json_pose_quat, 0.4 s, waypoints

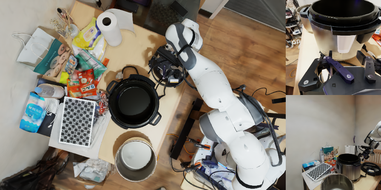R 570 -229 172, 17 85 -50, 98 -21 -2, 70. Camera 576 -73 1238, 1 -3 -100, -91 -41 0
{"arm": {"position": [0.570, -0.229, 0.172], "rotation": [0.322, -0.676, -0.541, -0.383], "gripper": 0.070}}

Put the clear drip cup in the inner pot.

{"arm": {"position": [0.584, -0.191, 0.147], "rotation": [0.313, -0.680, -0.537, -0.388], "gripper": 0.071}}
